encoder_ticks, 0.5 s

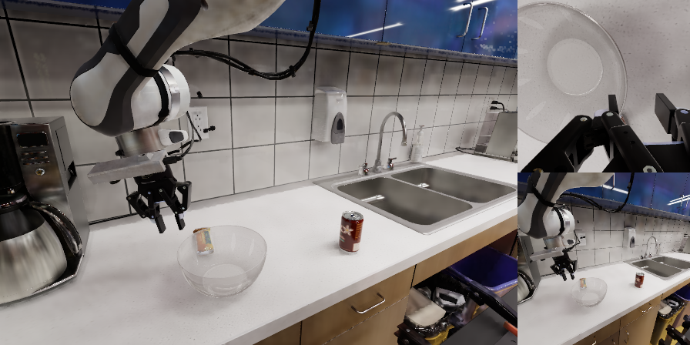R joints 35 47 -4 -79 -3 116 60, 594 341 143, -10 -18 -98, 48 85 -21, 41. Camera 62 397 423, 85 -44 -30, -46 -89 0
2446,2585,1998,1147,2015,3367,2734,41

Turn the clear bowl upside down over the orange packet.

2439,2616,2000,1125,2016,3420,2731,41
